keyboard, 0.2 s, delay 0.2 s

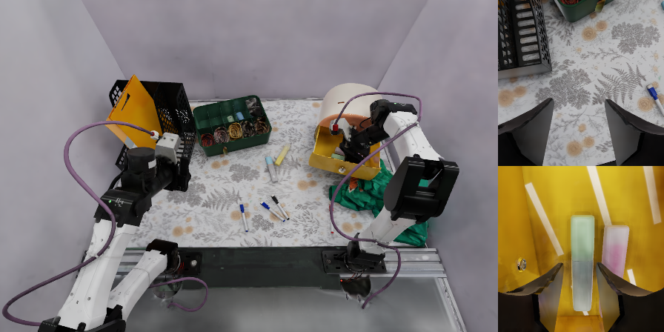R 337 720 464, -45 88 13, 33 3 94, 37. L -227 627 356, 21 59 78, 97 0 -26, 57. Camera 849, -2 86 52, 100 2 0

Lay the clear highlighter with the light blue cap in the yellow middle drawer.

R> a14 r38 w8 i6 e6 l2 z7 L> x1
